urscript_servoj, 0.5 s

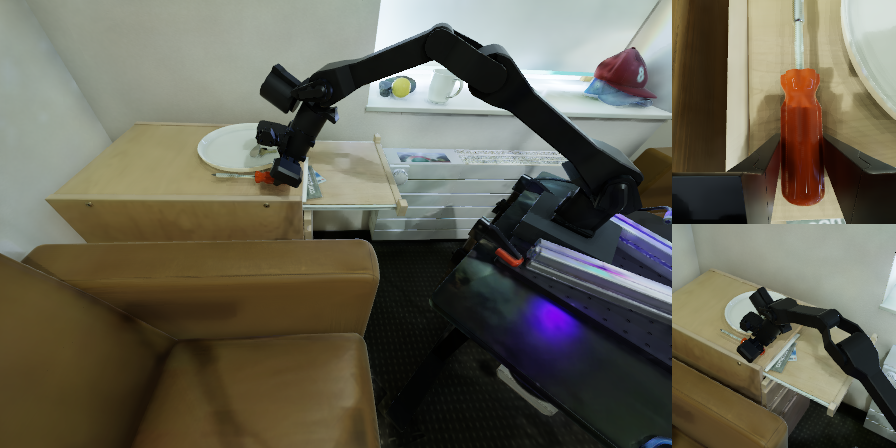R joints 28 154 128 -36 -10 -16, 525 318 61, 32 37 -87, 74 -68 -2, 25. Camera 82 576 421, 48 -51 -71, -69 -72 5
servoj([0.4958, 2.6845, 2.2323, -0.6361, -0.1750, -0.2837])
rq_move(180)

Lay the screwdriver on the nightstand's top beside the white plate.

servoj([0.4956, 2.6957, 2.2174, -0.6115, -0.1768, -0.2841])
rq_move(255)
